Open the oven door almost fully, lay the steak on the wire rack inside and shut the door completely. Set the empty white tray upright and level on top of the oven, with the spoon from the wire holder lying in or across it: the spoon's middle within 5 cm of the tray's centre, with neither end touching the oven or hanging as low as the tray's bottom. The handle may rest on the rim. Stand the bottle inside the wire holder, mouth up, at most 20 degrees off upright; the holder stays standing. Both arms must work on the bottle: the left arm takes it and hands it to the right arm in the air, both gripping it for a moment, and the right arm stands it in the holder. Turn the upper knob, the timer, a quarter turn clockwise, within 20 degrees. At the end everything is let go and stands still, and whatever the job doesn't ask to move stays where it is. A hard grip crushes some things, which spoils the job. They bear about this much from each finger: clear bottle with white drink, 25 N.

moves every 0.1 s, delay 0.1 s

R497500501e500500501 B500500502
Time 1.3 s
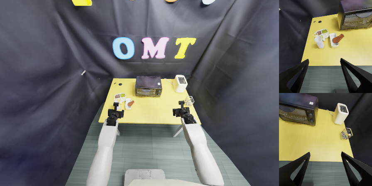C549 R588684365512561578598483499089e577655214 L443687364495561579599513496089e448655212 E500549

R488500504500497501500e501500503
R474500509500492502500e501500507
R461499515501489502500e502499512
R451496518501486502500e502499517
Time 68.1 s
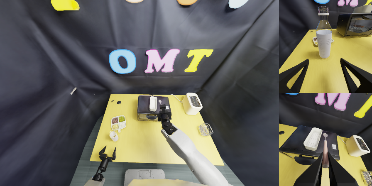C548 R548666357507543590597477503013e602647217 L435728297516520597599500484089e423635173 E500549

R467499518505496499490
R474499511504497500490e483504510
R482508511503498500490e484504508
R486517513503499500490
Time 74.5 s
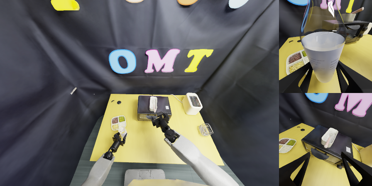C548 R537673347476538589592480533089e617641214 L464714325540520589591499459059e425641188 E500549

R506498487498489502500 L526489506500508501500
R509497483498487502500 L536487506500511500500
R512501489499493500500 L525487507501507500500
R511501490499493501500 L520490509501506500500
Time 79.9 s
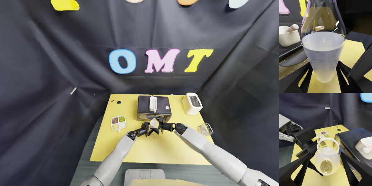C548 R525684333414537535538500593084e631631229 L531700334587520546547500412059e438649218 E500549

R501501501500500500493
R502501501500500499493
R500500500500500500493
R500500500500500500493
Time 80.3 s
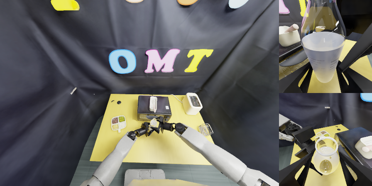C548 R526684334414537535538500593075e631631229 L531700334587520546547500412059e438649218 E500549

R500500500500500500493
R500499500500500500493
R500500500500500500493
R500500500500500500493
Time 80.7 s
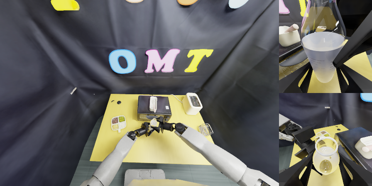C548 R526684334414537535538500593064e631631229 L531700334587520546547500412059e438649218 E500549

R500500500500500500493
R500500499500500500493
R500500499500500500495
R500500499500500500495
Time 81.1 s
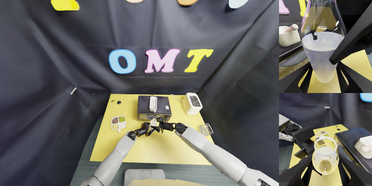C548 R526684334414537535538500592060e631631229 L531700334587520546547500412059e438649218 E500549

R501500500500500500506
hold
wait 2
L501500500500500500531
L500500500500500500531
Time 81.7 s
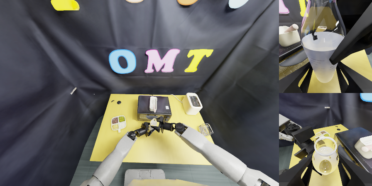C548 R526684334414537535538500592060e631631229 L531700334587520546547500412064e438649218 E500549

L500500500501500500520
hold
hold
hold
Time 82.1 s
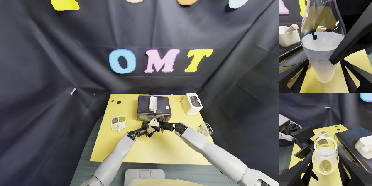C548 R526684334414537535538500593060e631631229 L531700334587520546547500411088e438649218 E500549

hold
R507500504 L495498498
R514500508 L490496495
R527499509500502500500 L485493491
R538497510501505500500 L478495488
R538497506501506499500 L478497488
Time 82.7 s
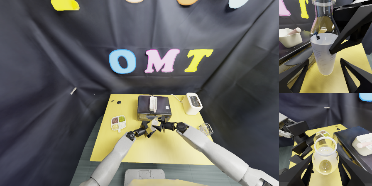C548 R533683337414536537540500592060e634629228 L527697332587519546547501412088e435648216 E500549

R537500500500506499500 L480497489
R536502494499507500500 L482495489
R537500495499508500500 L482494489
R530499497500506500500 L486498491
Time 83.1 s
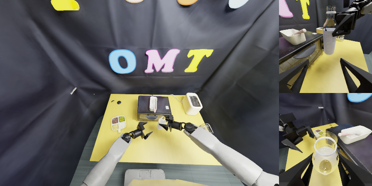C548 R548683338419537545549500587060e640625224 L520694329587519546547501412088e429646212 E500549

R529499497500506500500 L487499492
R533498497500507500500 L488497492
R537498496500508500500 L487496492
R531500496500506499500 L489499494
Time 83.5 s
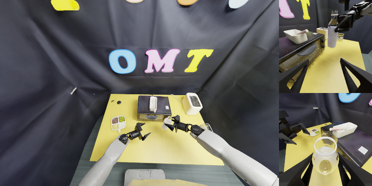C548 R560681337423536553557500583060e646620219 L516693326587519546547501412088e425645209 E500549

R530500497500506499500 L494500496
R533498498500507500500 L498500497
R538497498501508500500 L500500498
R530500497500506499500
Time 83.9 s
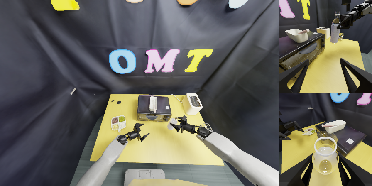C548 R571681337428536559563500578060e650615215 L515693325587519546547501412088e424644208 E500549

R529500496500506500500
R534499498500507500500
R538499498500508500500
R530500498500506499500
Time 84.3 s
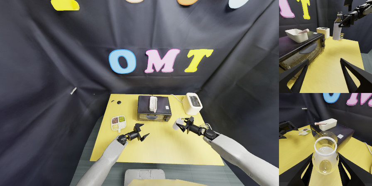C548 R583680337433536565570500572060e654610211 L515693325587519546547501412088e424644208 E500549

R530500498500506500500
R534500499500507500500
R539500498500508500500
R531501499500506499500
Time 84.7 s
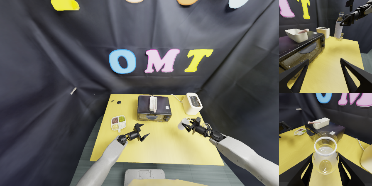C548 R598679337440536572577500564060e658605208 L515693325587519546547501412088e424644208 E500549

R530501499500506499500
R534500499500507500500
R539500499500508500500
R531501499499506499500
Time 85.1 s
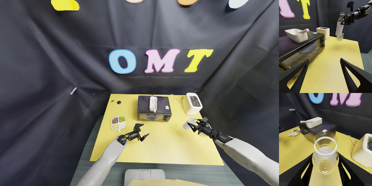C548 R608679337446536576581500558060e660602206 L515693325587519546547501412088e424644208 E500549

R530501499500507499500e502495493
R533500500500507500500e502496492
R538501499500509501500
R528503498500506500500
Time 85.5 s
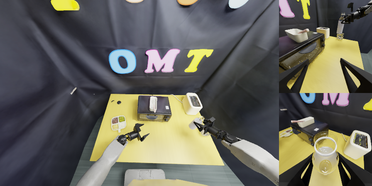C548 R622679338454536581587500550060e661599204 L515693325587519546547501412088e424644208 E500549

R528502497500506500500
R534499500500507500500
R540497502501508499500
R531500500500506499500
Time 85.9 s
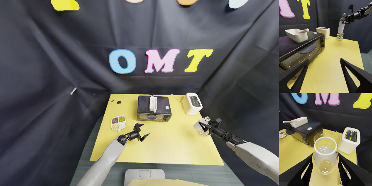C548 R633679338461536585591501542060e662597203 L515693325587519546547501412088e424644208 E500549

R529500499500506500500
R534500499500508500500
R539499501500509500500
R531500500500506499500
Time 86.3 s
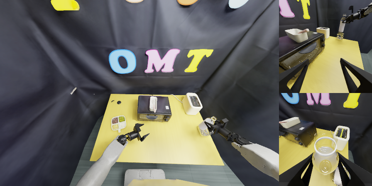C548 R646679338469536588594501533060e663596202 L515693325587519546547501412088e424644208 E500549

R529499500500506499500
R531499500501506500500
R531498501501506500500
R527499500500506500500
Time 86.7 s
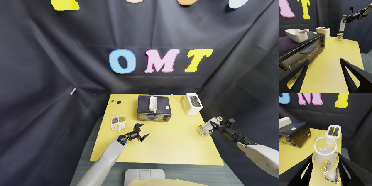C548 R658679338477536590597500525060e663595202 L515693325587519546547501412088e424644208 E500549

R518499500500504500500
R510505500
R507509500500502500500
R506510500
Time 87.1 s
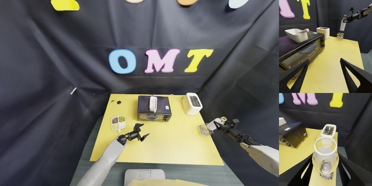C548 R665680338481536591598500520060e663595202 L515693325587519546547501412088e424644208 E500549

R502508501
R502506502
R503505502
R504506501501501500500
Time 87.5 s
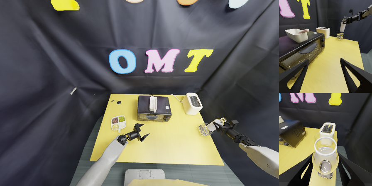C548 R667684338482537591598501519060e661599202 L515693325587519546547501412088e424644208 E500549

R501504501
R499502501
hold
hold
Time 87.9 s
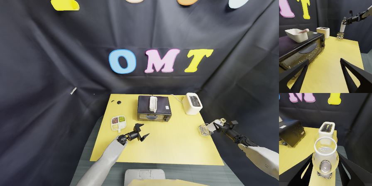C548 R667685338482536592598501518060e660601203 L515693325587519546547501412088e424644208 E500549

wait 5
R500502505
R500505509
R500510508
R500514504
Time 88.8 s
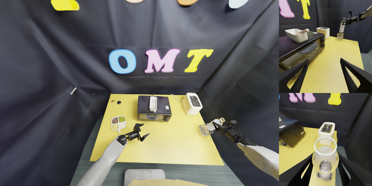C548 R667687340482535592598500519060e658603204 L515693325587519546547501412088e424644208 E500549

R500520501
R499524500
R500528502
R500531502
